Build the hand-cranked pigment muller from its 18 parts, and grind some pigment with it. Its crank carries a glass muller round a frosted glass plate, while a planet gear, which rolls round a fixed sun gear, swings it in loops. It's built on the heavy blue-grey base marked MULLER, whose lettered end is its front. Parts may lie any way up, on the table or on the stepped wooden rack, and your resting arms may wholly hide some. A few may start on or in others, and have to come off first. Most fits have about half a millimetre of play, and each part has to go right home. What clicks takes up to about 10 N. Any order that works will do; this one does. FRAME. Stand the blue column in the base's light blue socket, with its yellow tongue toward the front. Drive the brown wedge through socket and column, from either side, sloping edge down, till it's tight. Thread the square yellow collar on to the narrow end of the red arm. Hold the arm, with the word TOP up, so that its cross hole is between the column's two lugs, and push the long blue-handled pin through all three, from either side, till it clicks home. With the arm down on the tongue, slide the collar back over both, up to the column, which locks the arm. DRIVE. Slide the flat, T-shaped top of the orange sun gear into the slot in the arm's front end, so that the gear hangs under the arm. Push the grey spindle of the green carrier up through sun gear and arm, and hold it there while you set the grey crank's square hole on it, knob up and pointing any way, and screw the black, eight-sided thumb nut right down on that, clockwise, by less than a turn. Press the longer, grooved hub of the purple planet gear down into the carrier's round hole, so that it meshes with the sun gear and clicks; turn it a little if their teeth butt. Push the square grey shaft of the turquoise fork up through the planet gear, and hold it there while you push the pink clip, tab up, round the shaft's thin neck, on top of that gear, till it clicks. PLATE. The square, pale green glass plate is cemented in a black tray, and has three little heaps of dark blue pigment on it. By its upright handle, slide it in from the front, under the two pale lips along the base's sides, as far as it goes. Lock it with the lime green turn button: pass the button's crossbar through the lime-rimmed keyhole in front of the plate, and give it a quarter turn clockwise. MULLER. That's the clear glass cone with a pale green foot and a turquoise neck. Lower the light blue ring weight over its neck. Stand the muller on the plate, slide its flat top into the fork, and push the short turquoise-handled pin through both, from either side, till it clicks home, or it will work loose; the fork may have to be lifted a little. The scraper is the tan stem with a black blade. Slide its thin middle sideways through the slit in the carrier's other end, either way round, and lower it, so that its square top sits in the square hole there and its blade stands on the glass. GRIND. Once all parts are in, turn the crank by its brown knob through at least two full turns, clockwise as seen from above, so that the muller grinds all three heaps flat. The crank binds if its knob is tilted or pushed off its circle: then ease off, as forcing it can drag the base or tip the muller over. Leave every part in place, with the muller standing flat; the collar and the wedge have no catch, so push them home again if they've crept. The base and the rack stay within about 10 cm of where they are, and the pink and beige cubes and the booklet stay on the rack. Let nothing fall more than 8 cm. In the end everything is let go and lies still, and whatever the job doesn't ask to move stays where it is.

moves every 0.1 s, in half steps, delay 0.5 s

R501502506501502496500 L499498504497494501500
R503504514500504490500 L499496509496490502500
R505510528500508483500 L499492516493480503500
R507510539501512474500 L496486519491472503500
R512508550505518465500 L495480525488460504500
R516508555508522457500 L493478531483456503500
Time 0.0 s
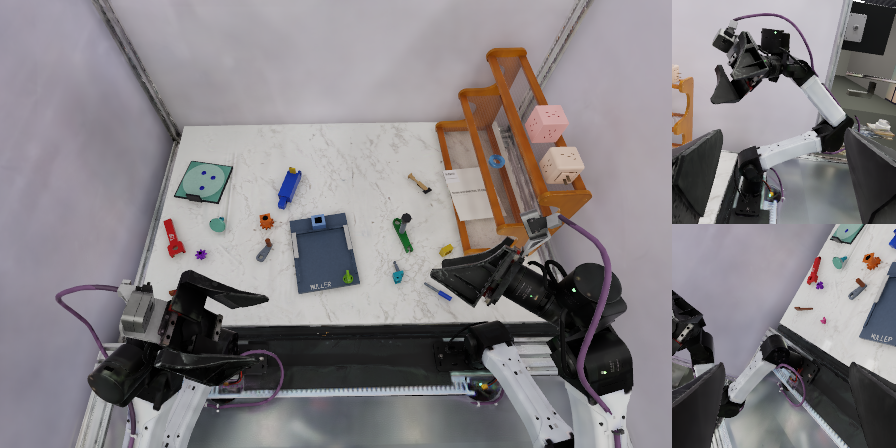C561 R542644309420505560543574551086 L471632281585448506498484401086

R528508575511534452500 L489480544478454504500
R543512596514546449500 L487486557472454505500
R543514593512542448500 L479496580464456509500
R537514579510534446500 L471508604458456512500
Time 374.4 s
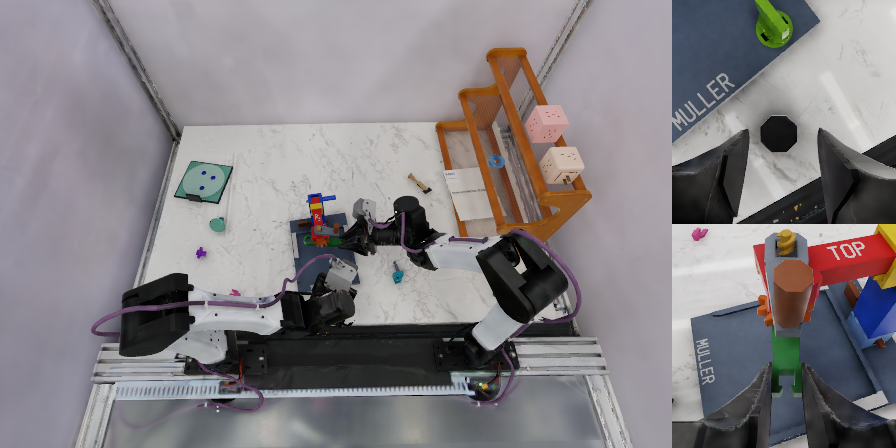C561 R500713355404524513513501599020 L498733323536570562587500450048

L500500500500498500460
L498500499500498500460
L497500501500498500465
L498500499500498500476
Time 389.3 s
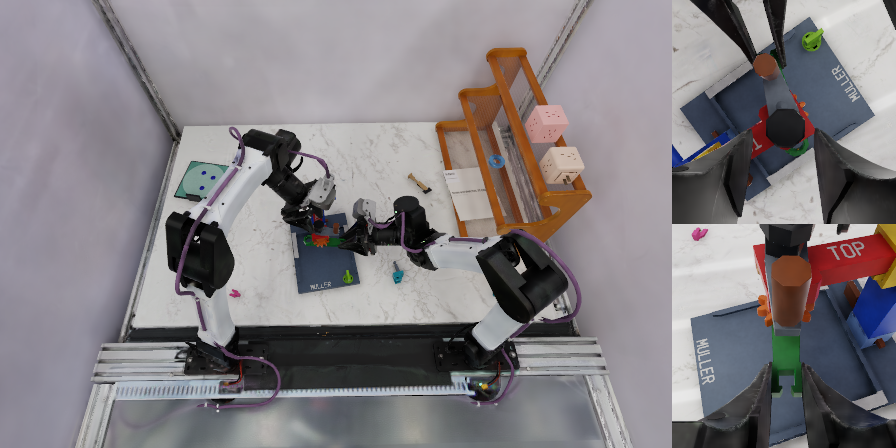C561 R500713355404524513513501599020 L489697358565570470458500409043

L514490519497444493500
L511496520497442498500
L511496522498442499500
L512494521498442499500
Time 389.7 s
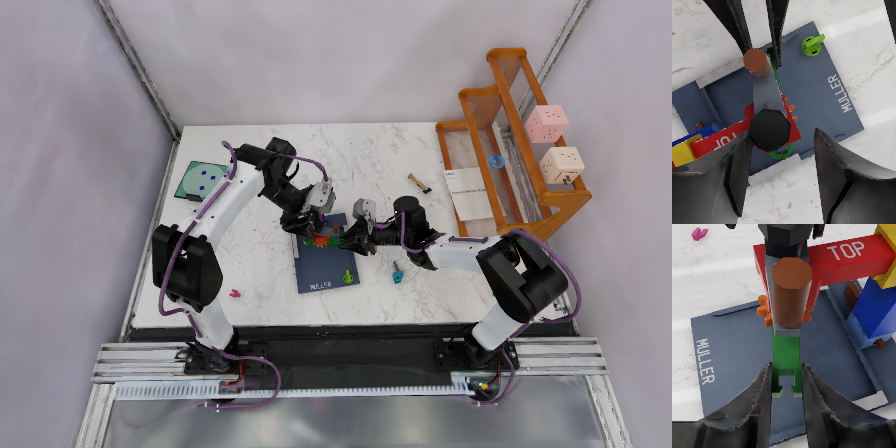C561 R500713355404524513513501599020 L488697356571568482476498403043

L511494522500442500500
L508494523500442500500
L508494523501440498500
L506494523501440498500
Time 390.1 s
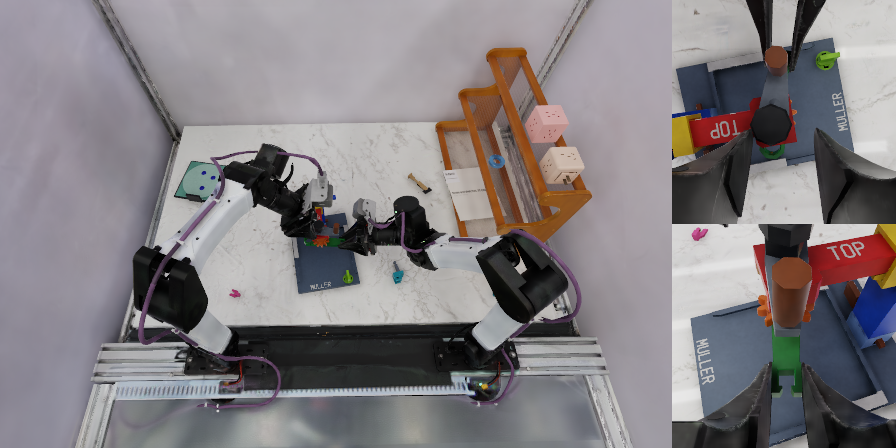C561 R500713355404524513513501599020 L488697356574567499502496400043

L505494525503440499500
L505490528504438498500
L505492528504438498500
L502492526504438498500
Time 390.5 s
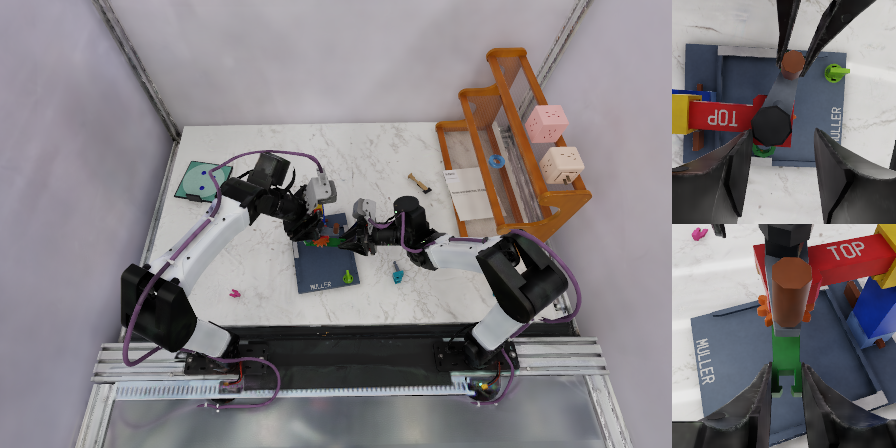C561 R500713355404524513513501599020 L488697356571569515526494404043

L502490526504436498500
L502490526504436498500
L499490526505436496500
L497492525505436496500
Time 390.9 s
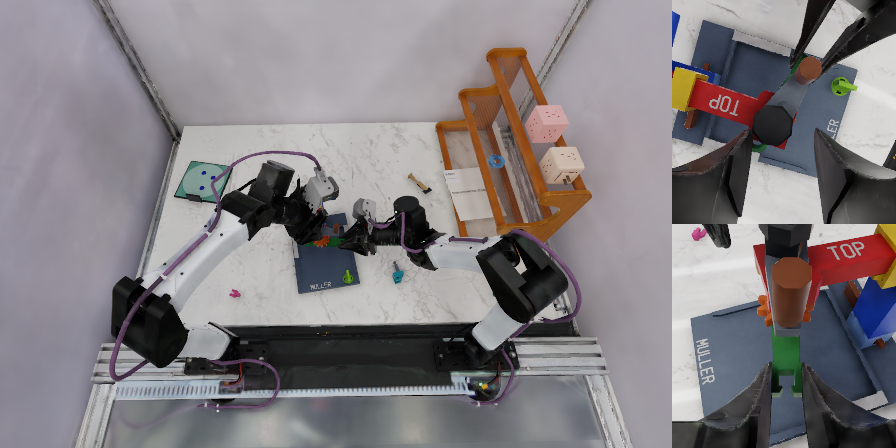C561 R500713355404524513513501599020 L488697356564570531549493413043

L495492525505434496500
L496490524507434497500
L496488524507434497500
L496488524507434497500
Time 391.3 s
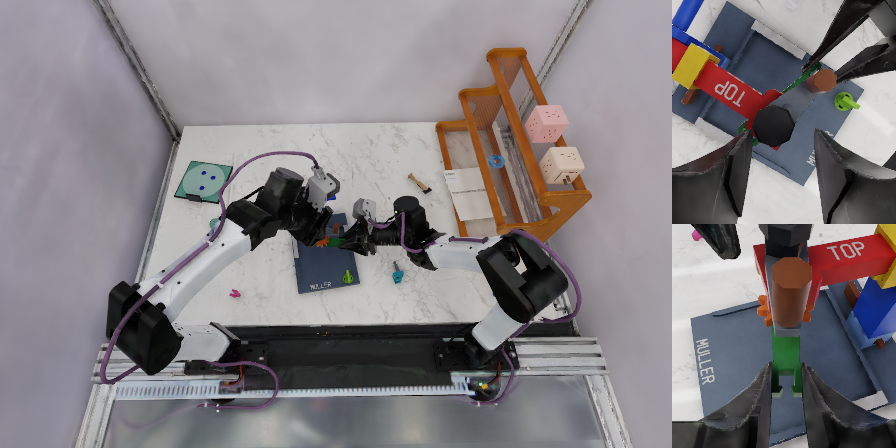C561 R500713355404524513513501599020 L488697356553572545569493428043

L496488524506434499500
L496486527506434499500
L495484525506434499500
L494486523506434499500
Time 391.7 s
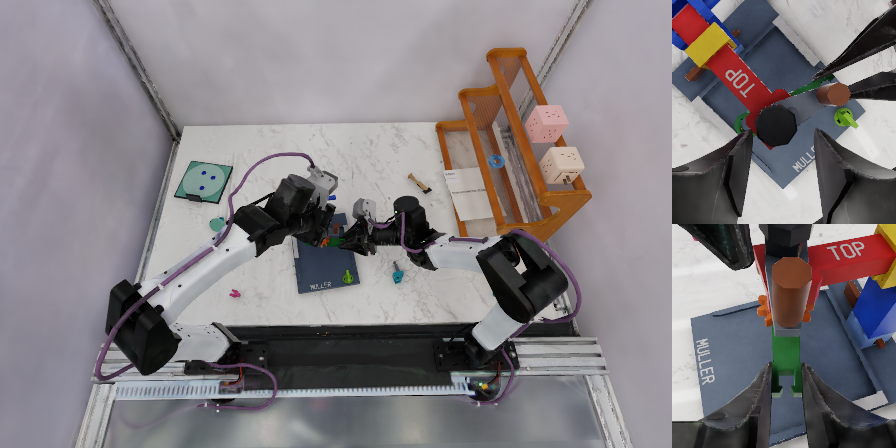C561 R500713355404524513513501599020 L488698356539573556585493448043

L491486520507434500500
L492488519507436500500
L489490516507436500500
L489488516506436502500
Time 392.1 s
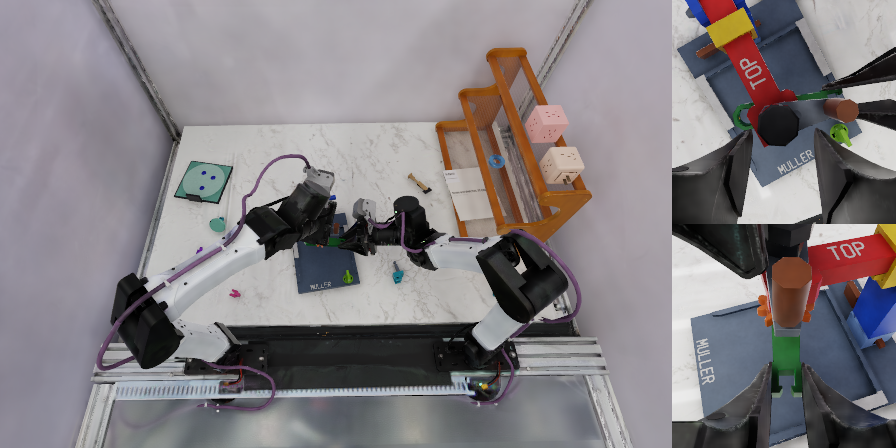C561 R500713355404524513513501599020 L488698357523574563596494472043

L488490514508436503500
L488490514508442503500
L486492510508450506500
L484492509508464506500
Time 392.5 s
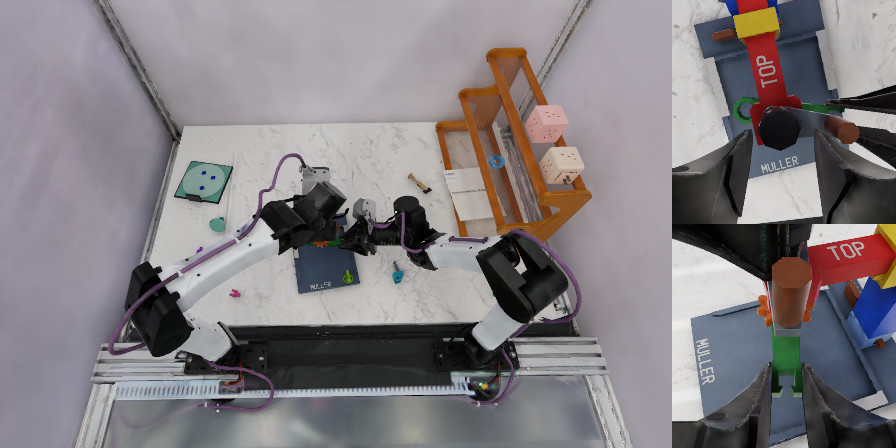C561 R500713355404524513513501599020 L488697357506575566600494498043

L486490510511476505500
L490490510511486505500
L494490513511490505500
L496488512513492506500
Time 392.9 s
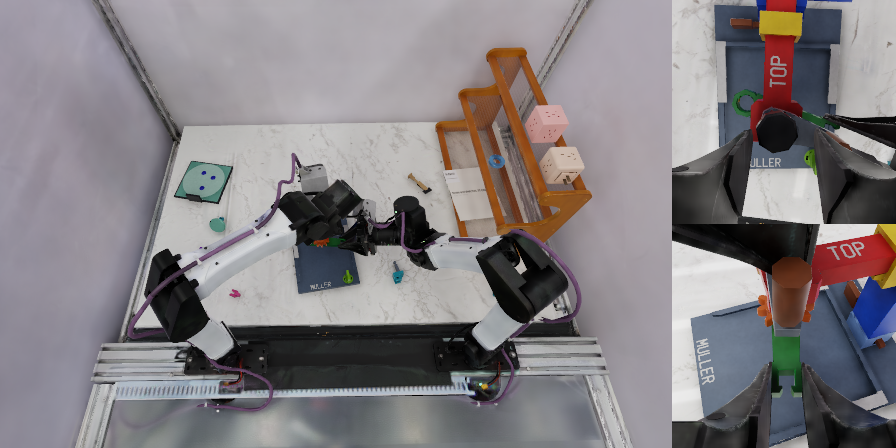C561 R500713355404524513513501599020 L488697358490577563597494523043

L498488513513494506500
L500490514511496505500
L499494512508496503500
L499496509505498503500
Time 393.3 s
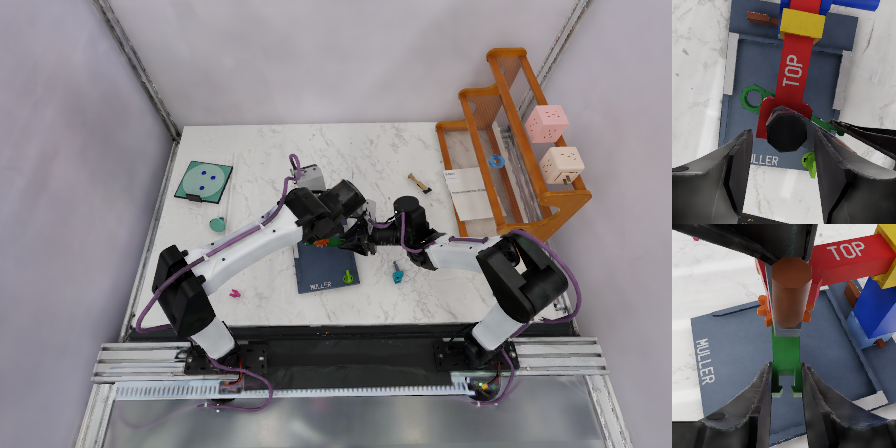C561 R500713355404524513513501599020 L486698357485577562595495530043

L498498506
hold
hold
hold
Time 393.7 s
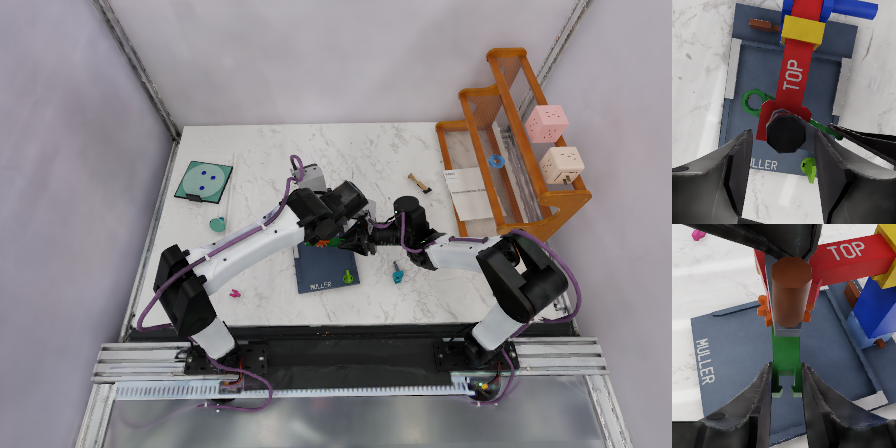C561 R500713355404524513513501599020 L486696358482574565595496532043

hold
L501500498498500499460
L501500498498500499460
L501500498498500499471
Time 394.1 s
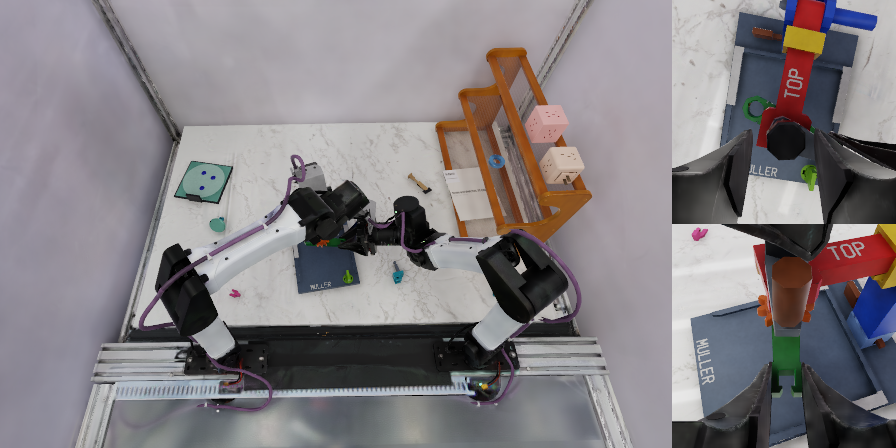C561 R500713355404524513513501599020 L486696359480573566594496533043

L501500498498500499475
L501500498498500499475
L501500498498500499475
L502506497497508501490
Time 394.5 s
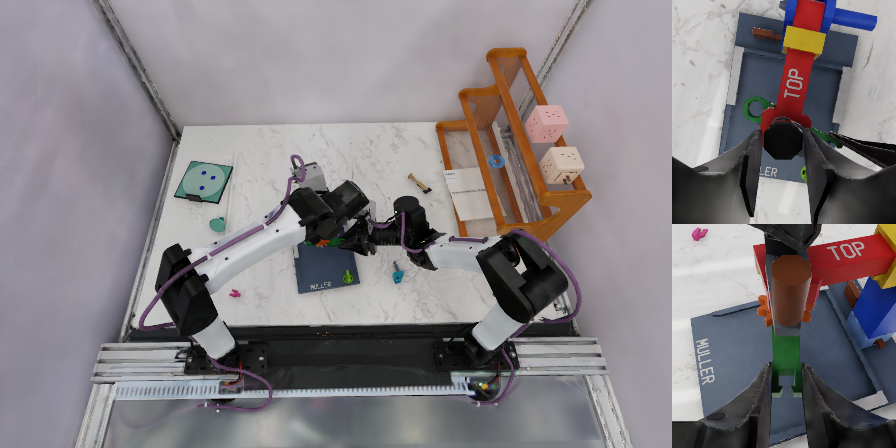C561 R500713355404524513513501599020 L486696359480573566594496533025

L502512494494516501490
L502512494494516501490
L500514493496526499490
L500514493497534498490
L503514492498544496490
L504514491495550497490
L506516492496552499490
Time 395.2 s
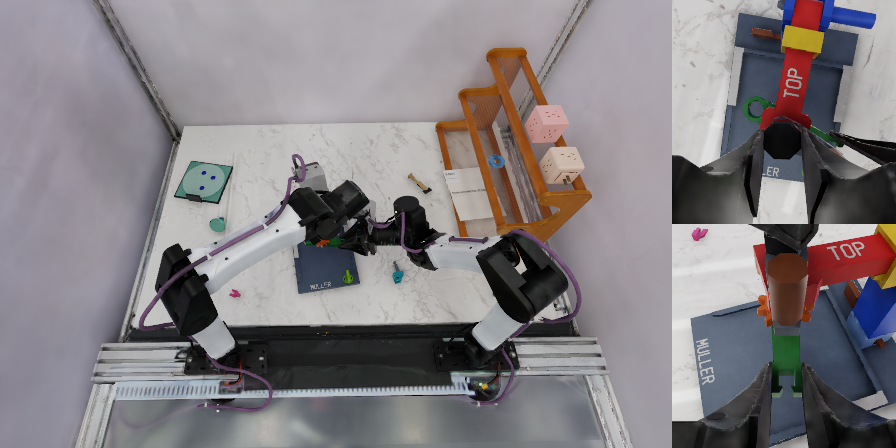C561 R500713355404524513513501599020 L486696359482573566596498529025

L506516492494554501490
L504516491494556501490
L505516489494556501490
L505516489496556499490
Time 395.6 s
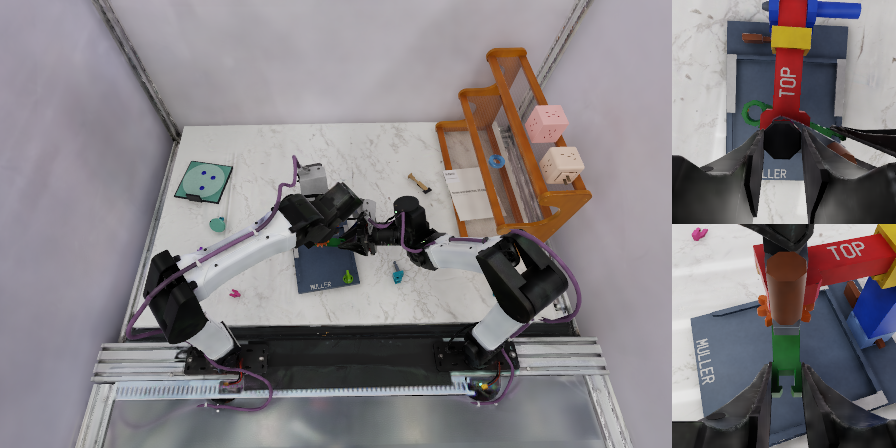C561 R500713355404524513513501599020 L486696359493572569599496514025

L504518488497556501490
L504518488497558501490
L505518486497558501490
L505518486499558502490
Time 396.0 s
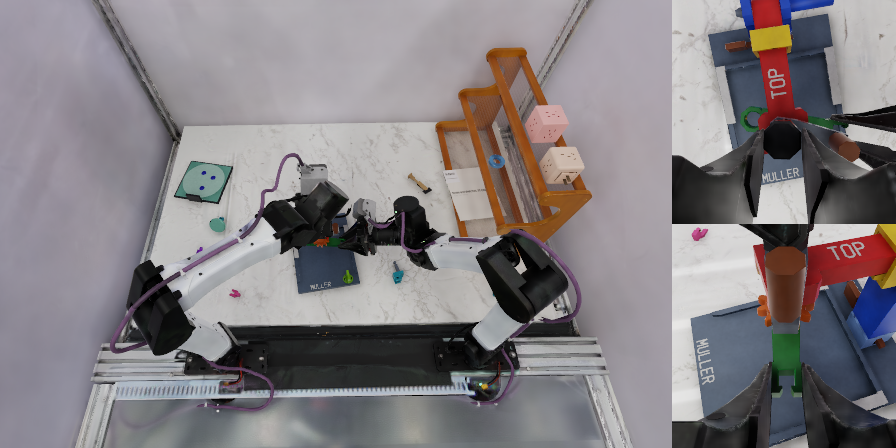C561 R500713355404524513513501599020 L487696360509572569600495492025

L505520486499558502490
L503518485499556502490
L503518485500556500490
L503518485500556500490
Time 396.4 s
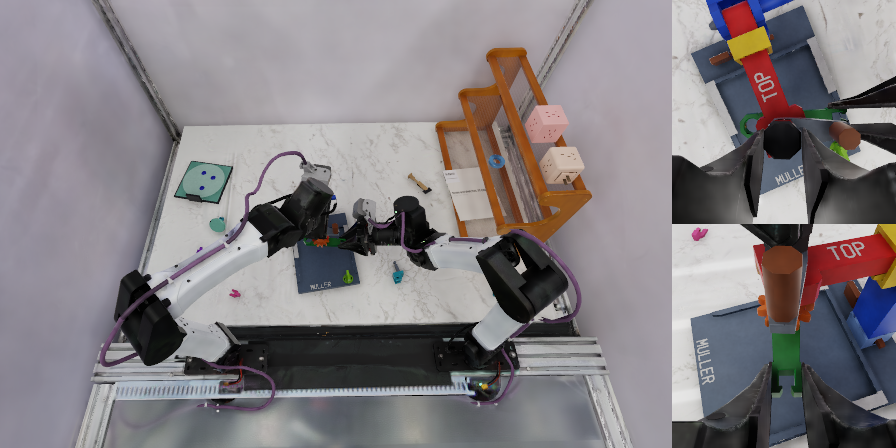C561 R500713355404524513513501599020 L487696360525572565595494470025

L502520487500558500490
L502518487500558500490
L502518487500558500490
L502518487500558500490
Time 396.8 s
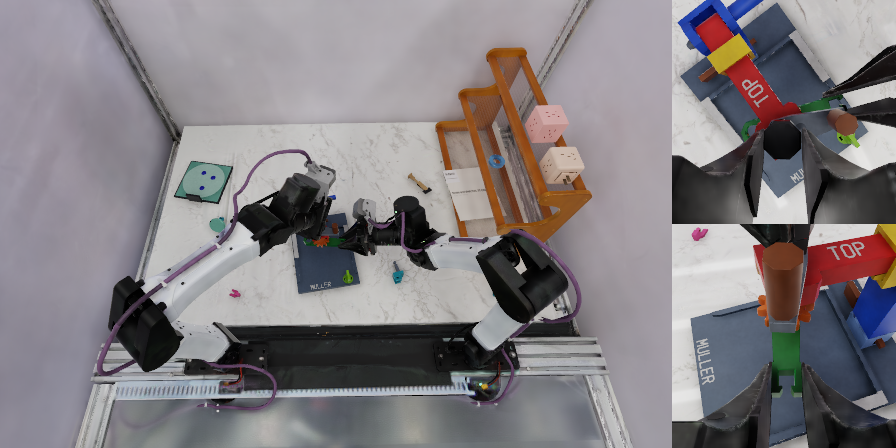C561 R500713355404524513513501599020 L488696360539571558586495449025

L502518487500558500490
L502518487500558500490
L502518487500558500490
L502516487500558500490
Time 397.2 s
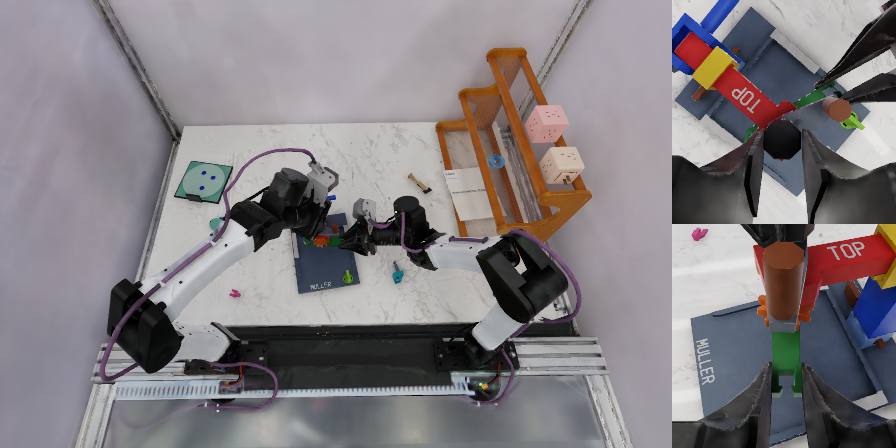C561 R500713355404524513513501599020 L489696359552570548572494430026

L500500500500500500490
L500500500500500500490
hold
L496500502
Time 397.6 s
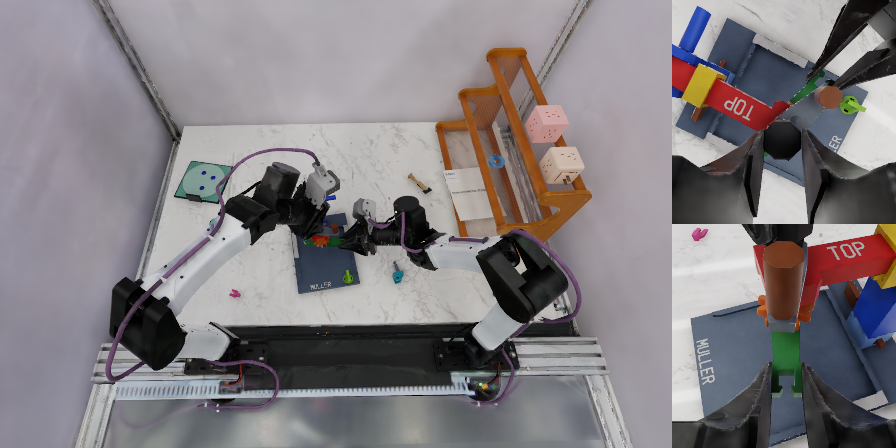C561 R500713355404524513513501599020 L489696359563569536554494416025

hold
R500504500
R501510498498500499490
R504516498497500498490 L496500502
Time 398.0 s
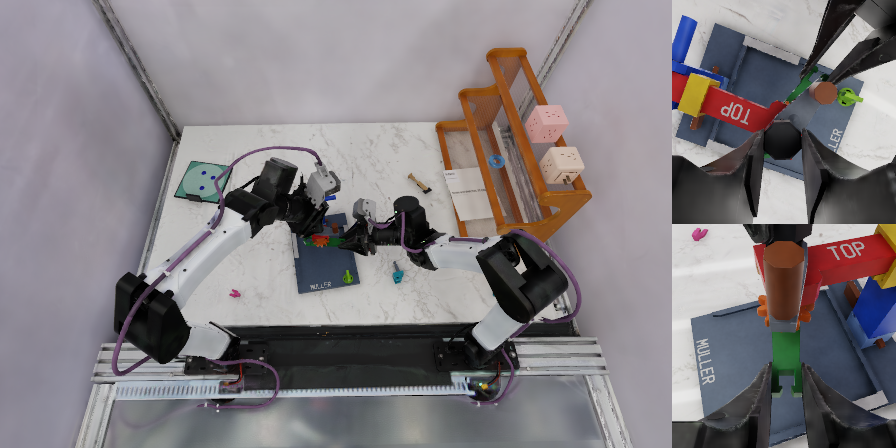C561 R500713355404524513513501599020 L489696359564570531549494413025

R505522496495502497490
R506526495493502495490
R506526495493502495523 L500500500501500498523
R506526495493502495523 L500500500501500498523
R506526495493502495521 L500500500501500498522
R514556483479502485500
R519578476469502478500 L503496499
R517580475467502477500 L503496499
R517578475469502478500 L504498498
R518574478470502479500
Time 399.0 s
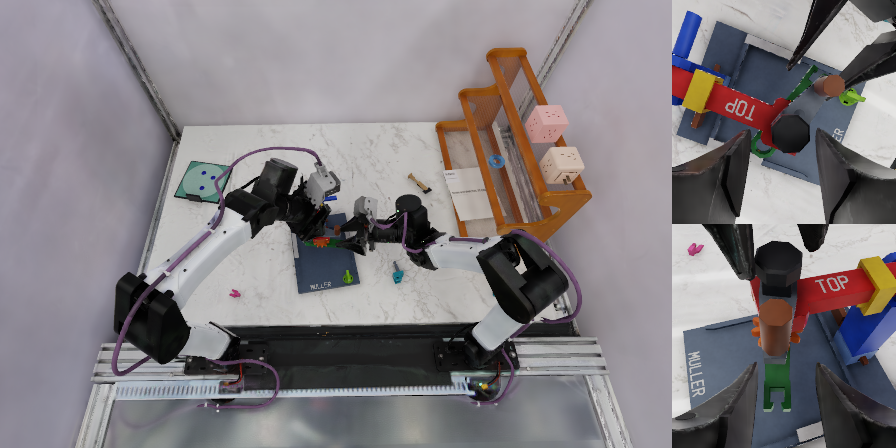C561 R498707357402515515514491599041 L489697359564570532550494414047

R518566481474502482500
R514554483479502485500
R511536488484502489500
R507522493490502493500
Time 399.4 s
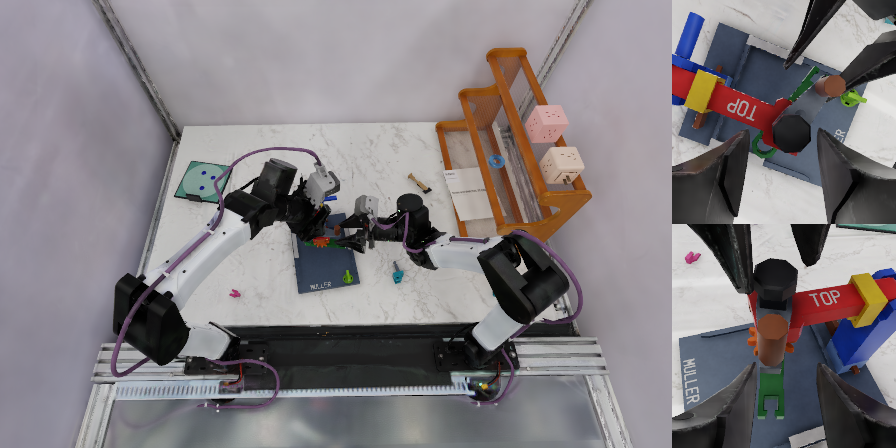C561 R498708357402517515513492599041 L489697359564569533550495414047

R503510495495500497500
hold
hold
hold
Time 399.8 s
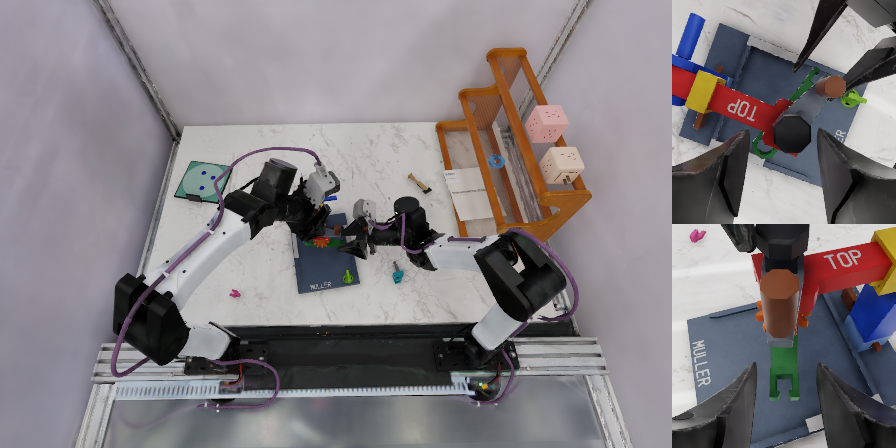C561 R500715355404524513514500599041 L489697359564569533550495414047

R499496502
R499496502
R499496502
R499496502
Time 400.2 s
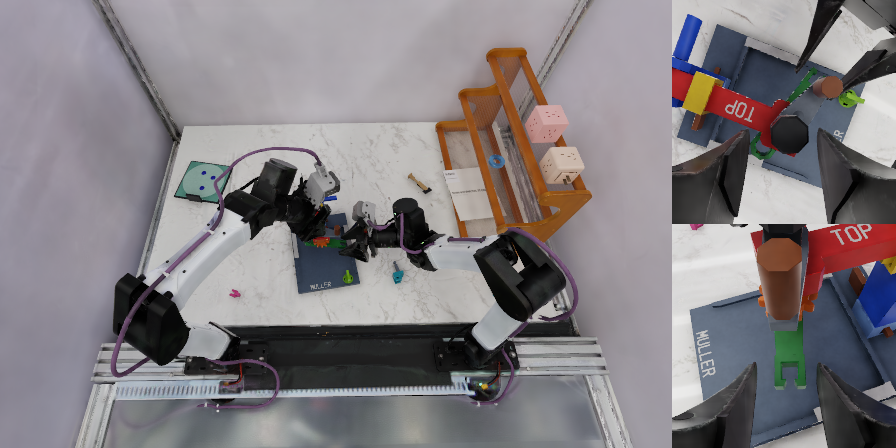C561 R501716354404526513514503599041 L489696359565569532550494413047

R497496501
R499496502
R499496502
R499496502
hold
R497496501
R497496501
R499496502
R500496500
R500496500
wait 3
R498498506 L489490495
R495500511 L478482490
